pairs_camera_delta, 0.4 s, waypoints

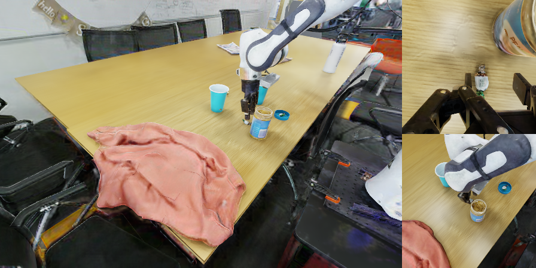R 222 -85 925, 12 88 46, -56 44 -70, 54. Camera 533, 5 -80 -60

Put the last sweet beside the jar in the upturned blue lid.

position x=-8 y=-8 z=+8 rotation rx=+2.5 ry=+0.3 rz=+0.0 grip=-1
